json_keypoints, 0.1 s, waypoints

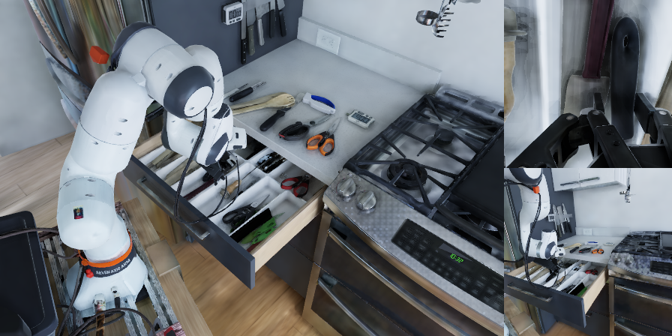R 426 261 -111, 10 30 -95, -34 91 25, 36. Camera 33 -660 873, 35 61 -71, 87 -50 0
{"arm": {"points": [414.4, 225.0, 2.8, 435.8, 235.7, -118.1, 416.8, 286.5, -103.9]}}

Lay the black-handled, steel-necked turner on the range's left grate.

{"arm": {"points": [414.3, 230.3, -1.3, 437.4, 237.8, -122.2, 418.6, 289.4, -109.4]}}
